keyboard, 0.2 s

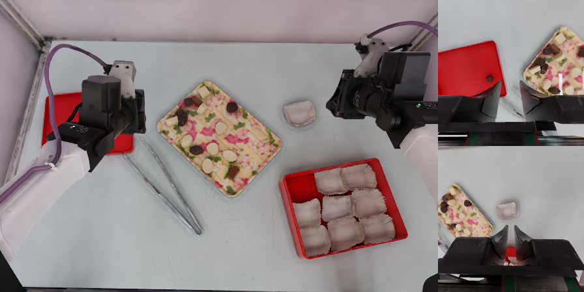R 272 606 319, -17 73 66, 98 16 8, 14. L -215 657 308, 5 72 69, 100 0 -7, 43. Camera 750, 0 94 33, 100 0 0

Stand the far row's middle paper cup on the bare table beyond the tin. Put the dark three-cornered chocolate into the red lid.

R> a8 r1 s25 q1 l4 x1 L> d28 w4 e3
